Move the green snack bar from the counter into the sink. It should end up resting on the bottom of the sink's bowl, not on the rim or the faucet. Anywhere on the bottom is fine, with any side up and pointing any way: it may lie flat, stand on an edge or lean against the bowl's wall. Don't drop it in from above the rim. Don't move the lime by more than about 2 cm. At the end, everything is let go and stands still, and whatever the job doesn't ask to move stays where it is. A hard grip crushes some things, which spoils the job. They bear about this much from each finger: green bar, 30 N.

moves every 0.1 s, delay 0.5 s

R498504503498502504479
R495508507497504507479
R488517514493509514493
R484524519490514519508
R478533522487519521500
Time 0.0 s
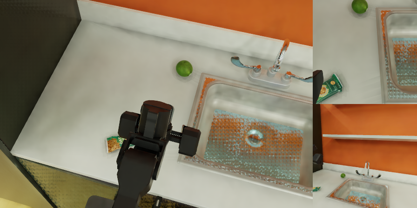C558 R507700366519566572596501473087

R475537522486521521500
R472540520485523518500
R472541518484524516500
R470544515484525511500
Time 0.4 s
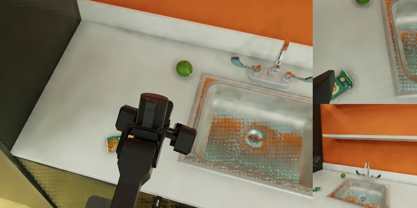C558 R503706370515576563591514462064

R470545512485525508500
R471545508486523504500
R473543505488522503500
R480538503491517500500
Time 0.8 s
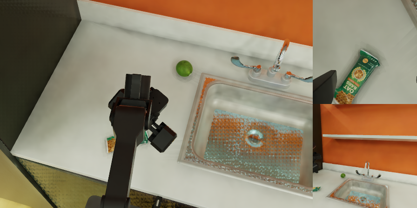C558 R494720377512589544573522435064

R485533501494512499500
R492523501497506499500
R496516500498503500500
R499507500
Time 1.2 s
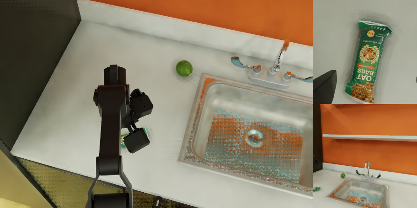C558 R482738381514597519545511411064

R500502500
hold
hold
R501506503
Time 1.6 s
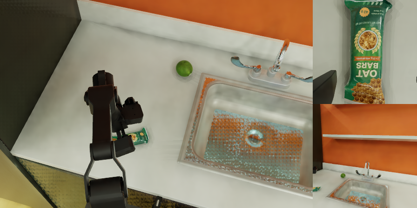C558 R477751381518598509531503405064

R502513505501501500500
R503523506
R503528508500502500500
R502526506
R501522503
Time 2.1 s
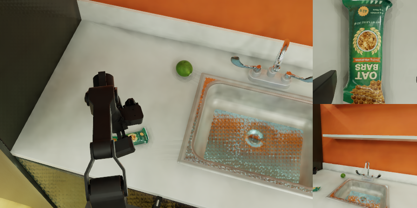C558 R477752381518598508530503405064

R501514501
R500509501
R500504500
hold
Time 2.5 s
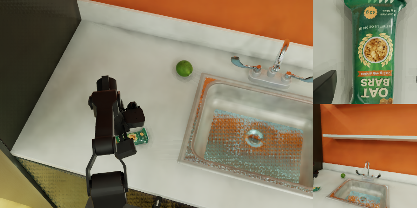C558 R478762384518598508528503404064

hold
hold
hold
R500500500500500500495
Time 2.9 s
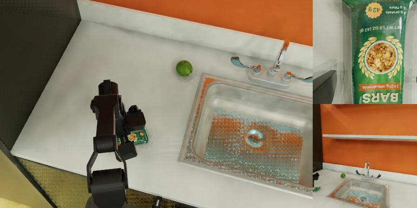C558 R478766384518598508528503404064

R500500500500500500495
R500500500500500500491
R500500500500500500491
R500500500500500500491
R500500500500500500491
R500500500500500500491
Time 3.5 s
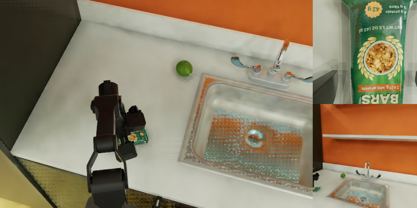C558 R478766384518598508528503404060

R500500500500500500491
R500500500500500500495
R500500500500500500491
R500500500500500500495
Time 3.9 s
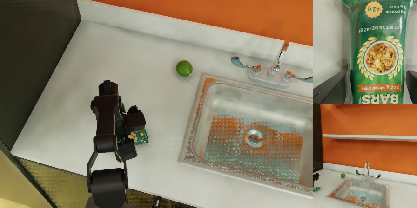C558 R478766384518598508528503404044

R500500500500500500495
R500494500500500500495
R500488500500500500506
R500474501
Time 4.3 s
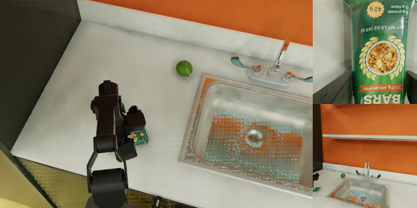C558 R478766384518598508528503404038

R500463499
R500467499
R501476498
R500489499
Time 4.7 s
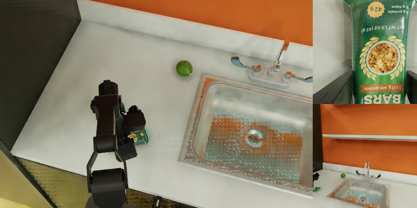C558 R478764384518598508528502404038

R500495500
hold
hold
hold
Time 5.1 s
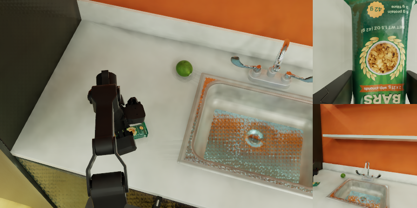C558 R478753384518598508528503404038

hold
R507500504500498500500
R515500508500495500500
R533498514500490500500
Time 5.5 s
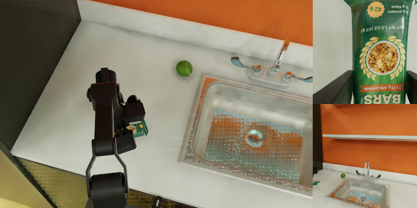C558 R478751384518598508528503404038

R546497518500486501500
R558497519500483500500
R564497518501482499500
R566499515501482498500
R567501512502482498500
R568504506501483497500
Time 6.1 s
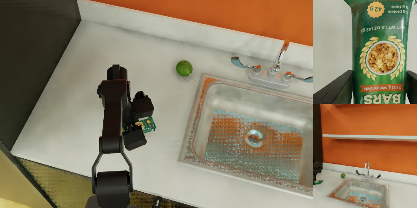C558 R489751389516598510540503408038

R569506503501483495500
R568510499501484495500
R568513497501484495500
R566520494500485495500
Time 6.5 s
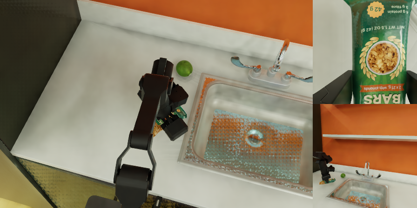C558 R512751395514598514558504419038

R564525492500486494500
R554534493499488495500
R547540494499490496500
R532543498499493498500
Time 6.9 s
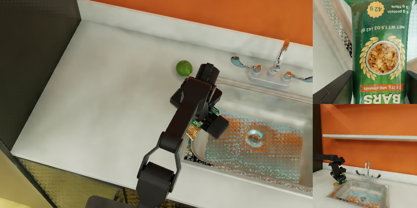C558 R539754396514597519576502435038

R523544499499496499500
R513540501
R507537502500499500500
R504529501
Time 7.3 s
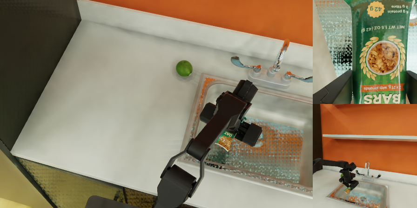C558 R563766393516596522586497450038

R503524501
R501516501
R500511501
R501505500
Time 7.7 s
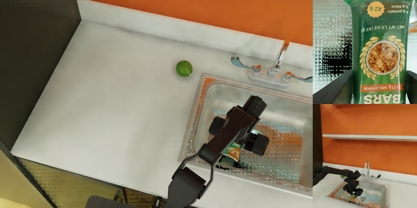C558 R571785392516596522589496454038

hold
hold
hold
R500499500500499500540
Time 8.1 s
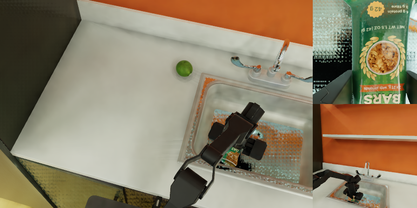C558 R571793392515596522589496454038

R500499500500499500540
R500499501500500500536
R500499500500500500514
R500495500
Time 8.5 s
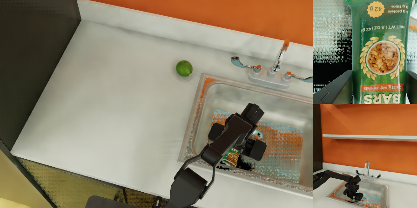C558 R571794392515596522589496454038

R499491500
R499478500
R499469499
R497456496501501499500
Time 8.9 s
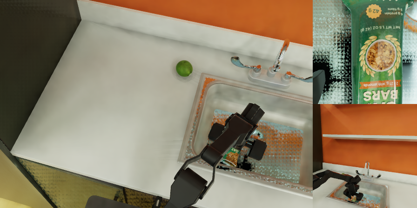C558 R571793392515596522589496455084

R495447494
R491442490
R489439487
R488445485
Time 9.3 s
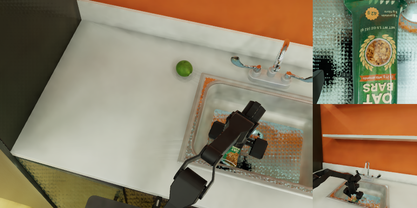C558 R571786392515596522589496455085

R488452485
R491468489499500501500
R494481492
R497491496
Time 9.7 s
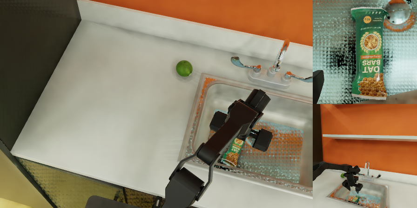C558 R569767390516596523589496455085

R499497499
hold
hold
hold
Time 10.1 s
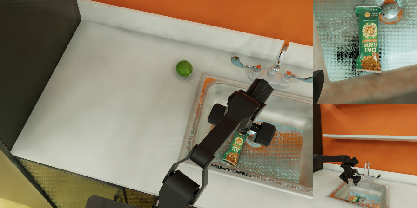C558 R565749385515596522589496455085

hold
hold
hold
hold
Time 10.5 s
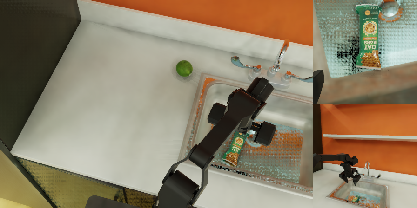C558 R565748385515596522589496455085

hold
hold
hold
hold
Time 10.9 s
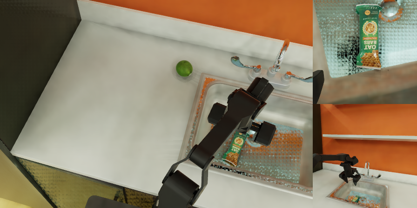C558 R565748385515596522589496455085

hold
hold
hold
hold
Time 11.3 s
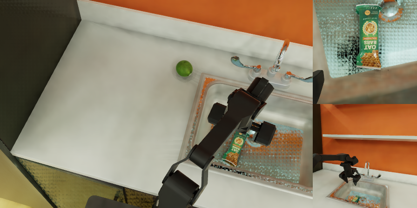C558 R565748385515596522589496455085

done
